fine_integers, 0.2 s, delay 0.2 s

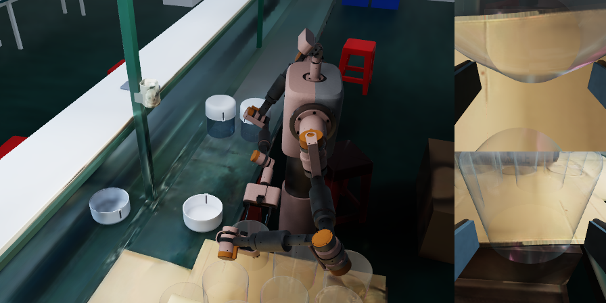R 183 269 104, 12 95 -30, 99 -12 0, 78. L 214 466 125, -9 -51 -85, -98 18 0, 78. Camera 108 1615 1360, 12 -82 -56, -99 -14 0
18325,26922,10443,-15306,-13567,-11305,7800,21387,46647,12485,17107,-20623,4877,7800

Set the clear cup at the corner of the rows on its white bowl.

18383,28154,10392,-15301,-13571,-11279,7800,20568,45236,12168,16791,-19096,6151,7800
